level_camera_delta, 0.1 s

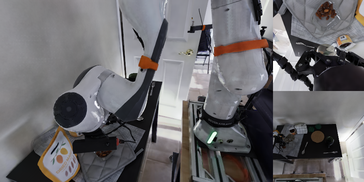R -166 431 420, -8 77 64, -100 -3 -8, 76. Camera 547, -2 54 84, 100 3 0

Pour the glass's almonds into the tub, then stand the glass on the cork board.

R503485538473501501460
